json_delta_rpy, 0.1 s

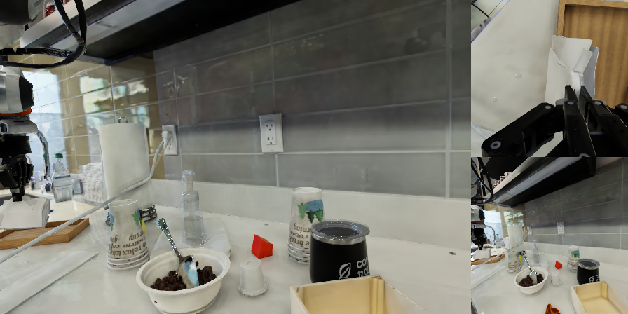R 639 -231 140, 2 2 -100, 82 -57 1, 9. Camera -322 -135 276, 71 -70 -9, -70 -71 -7

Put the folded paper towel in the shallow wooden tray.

{"arm": {"position": {"x": 2.6, "y": 0.0, "z": -1.5}, "rotation": {"roll": 0.0, "pitch": -0.1, "yaw": -0.4}, "grip": 0.00}}
